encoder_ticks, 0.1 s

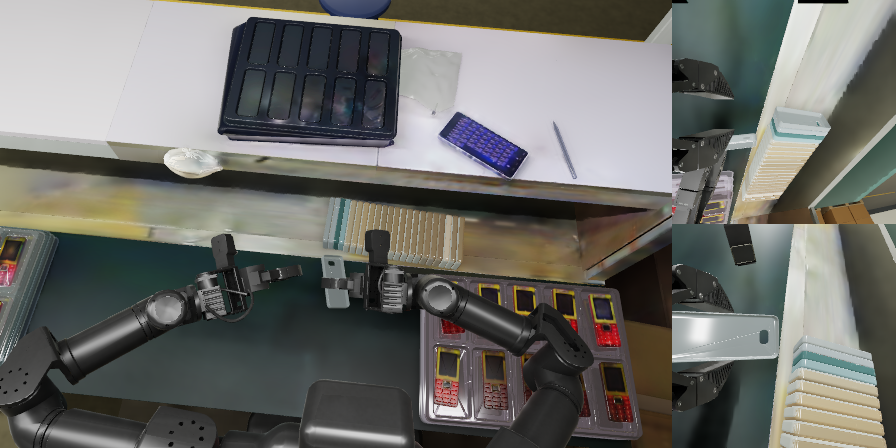R joints -60 -40 73 -114 -134 22 -55, 414 46 87, 24 51 -83, 22 -86 -46, 60. L joints -64 86 -80 -132 142 14 29, 416 157 126, 43 -55 -72, 9 -77 64, 39. Camera 59 33 1245, 41 2 -91, 10 -99 2
1368,1587,2873,754,520,2299,1421,60,1316,3023,1136,548,3664,2208,2375,39

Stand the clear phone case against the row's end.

1377,1621,2843,813,521,2317,1450,45,1334,3091,1123,528,3671,2206,2281,40
